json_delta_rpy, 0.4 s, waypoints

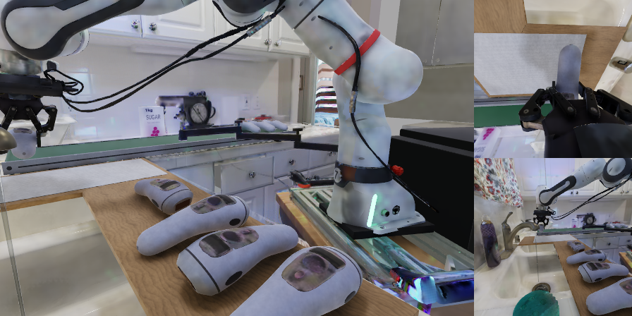R 797 -149 121, 18 -19 -96, 88 46 8, 57. Camera 400 591 237, -16 -96 -22, -99 17 0

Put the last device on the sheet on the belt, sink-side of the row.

{"arm": {"position": {"x": -8.9, "y": -50.2, "z": 1.5}, "rotation": {"roll": 0.0, "pitch": -0.4, "yaw": -0.1}, "grip": 0.19}}
